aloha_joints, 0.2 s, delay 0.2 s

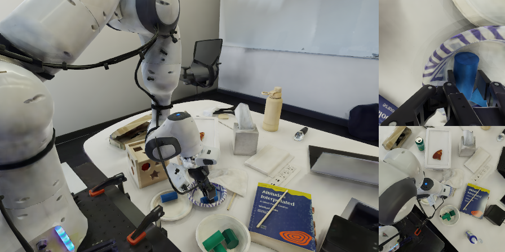R joints 5 52 2 -133 46 202 -20, 460 -66 25, 18 -21 -96, 35 93 -14, 33. Camera -21 -459 622, 63 64 -44, 70 -71 -2
[0.089, 0.914, 0.027, -2.325, 0.797, 3.519, -0.357, 0.38]

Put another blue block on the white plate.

[0.082, 0.832, 0.029, -2.400, 0.793, 3.511, -0.373, 0.00]
